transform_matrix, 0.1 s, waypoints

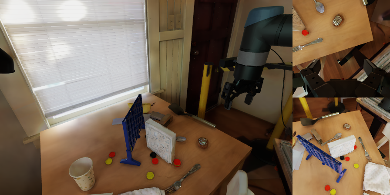R 341 -12 307, 1 -2 -100, -73 -69 0, 85. Camera 424 532 591, 42 -78 -46, -89 -45 -6
matrix: 0.688 -0.726 0.012 0.341 -0.725 -0.688 -0.019 -0.012 0.022 0.005 -1.000 0.307; gripper: 0.085

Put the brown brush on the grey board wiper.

matrix: 0.566 -0.824 0.026 0.373 -0.822 -0.567 -0.050 -0.035 0.055 0.007 -0.998 0.223
